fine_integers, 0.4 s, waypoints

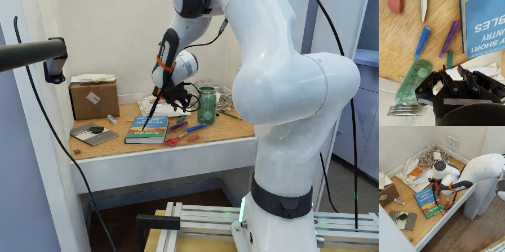R 690 305 73, 37 -9 -92, 24 97 1, 42. Camera -465 144 482, 92 9 -39, 10 -99 0
69039,30504,7265,3391,27317,-578,4216

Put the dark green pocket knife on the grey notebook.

71615,30413,1764,3428,27746,-682,4192
